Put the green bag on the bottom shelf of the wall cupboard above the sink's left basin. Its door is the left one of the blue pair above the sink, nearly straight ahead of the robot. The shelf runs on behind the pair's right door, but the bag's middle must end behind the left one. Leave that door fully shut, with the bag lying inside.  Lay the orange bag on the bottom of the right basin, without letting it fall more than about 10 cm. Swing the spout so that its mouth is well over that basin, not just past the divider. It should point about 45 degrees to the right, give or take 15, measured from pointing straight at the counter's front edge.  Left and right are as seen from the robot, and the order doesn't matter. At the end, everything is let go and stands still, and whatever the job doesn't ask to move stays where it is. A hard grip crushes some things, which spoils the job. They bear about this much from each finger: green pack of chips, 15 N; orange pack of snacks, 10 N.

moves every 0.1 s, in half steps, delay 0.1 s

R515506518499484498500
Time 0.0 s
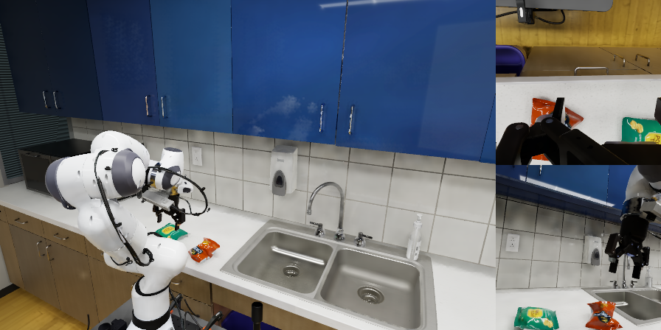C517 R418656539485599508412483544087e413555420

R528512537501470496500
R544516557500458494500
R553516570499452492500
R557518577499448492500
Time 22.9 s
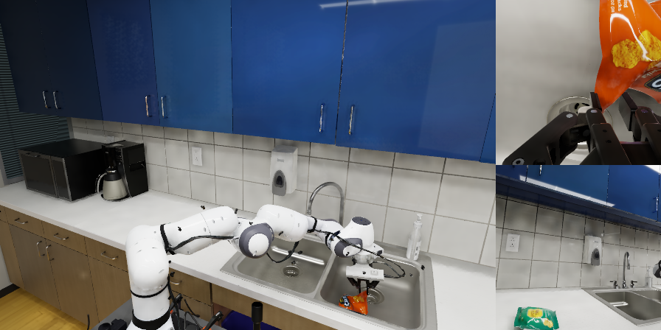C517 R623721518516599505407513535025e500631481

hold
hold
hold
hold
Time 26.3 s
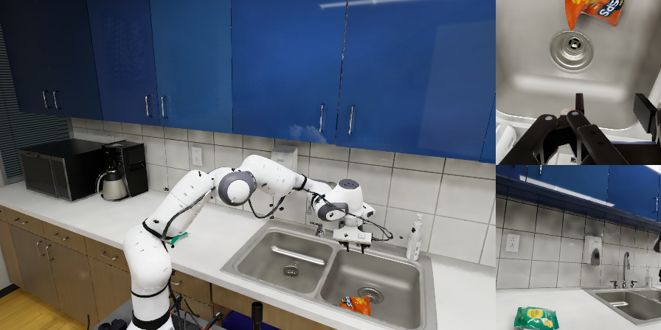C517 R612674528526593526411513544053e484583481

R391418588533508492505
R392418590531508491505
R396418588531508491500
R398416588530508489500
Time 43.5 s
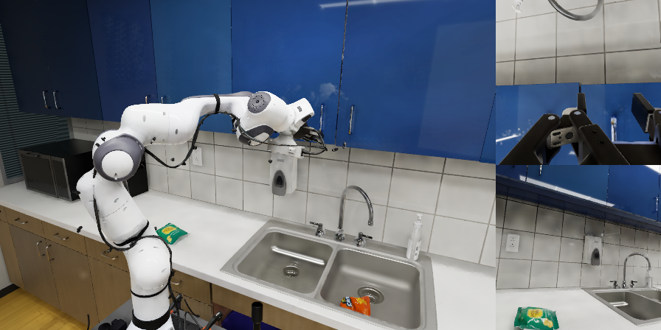C517 R562555524562545564428500569050e414549445

R493334528503498497500
R505378519
R517424511
R527462505
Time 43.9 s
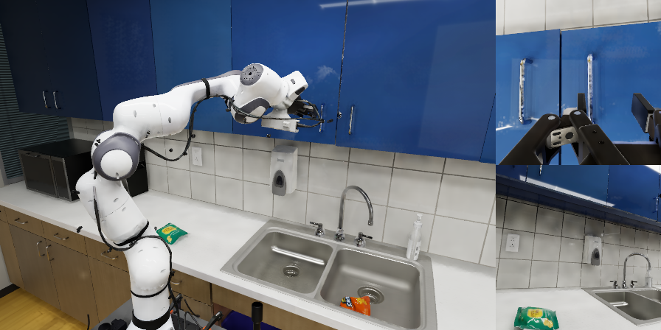C517 R557534528561542567426500567050e413549446

R534482500
R534486500
R532484501
R529478502
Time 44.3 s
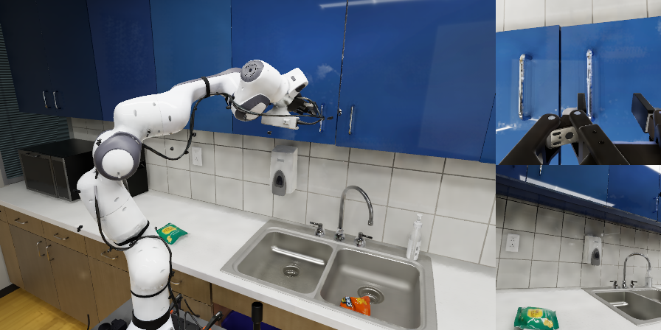C517 R558534528561543567426499568050e414549447

R518472504
R507472502
R498476501
R493484498
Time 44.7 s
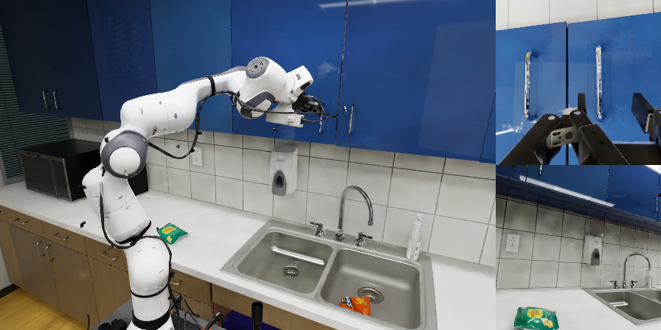C517 R561532528562544566427499569050e417548449

R493494498
R495502498
R495504498
R495506498
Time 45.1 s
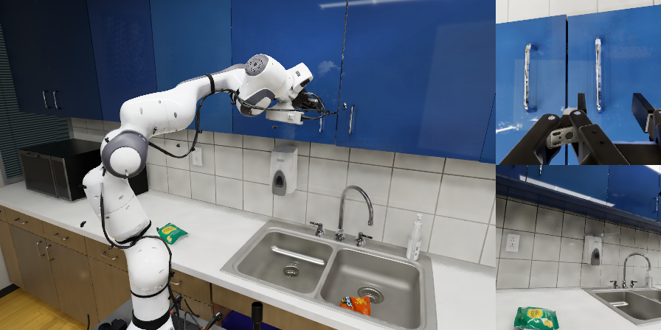C517 R561530528562543566427500568050e417548449

R495506498
R495506498
R495506498
R495504498
R495502498
R495500498
hold
